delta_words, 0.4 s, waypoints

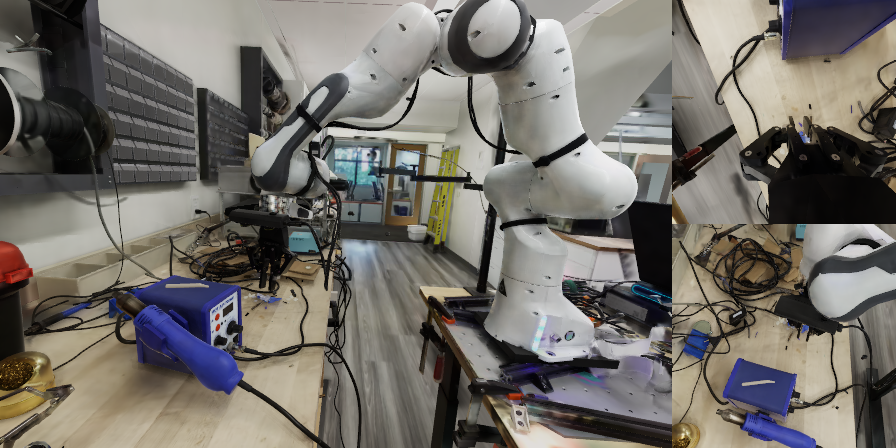R -156 279 624, -7 98 -19, -94 0 34, 23. Camera 361, 1 19 98, 100 -5 0

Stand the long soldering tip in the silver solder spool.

R left 29 down 24 away 51 tipaway 11 cw 2 tipright 5 close 1
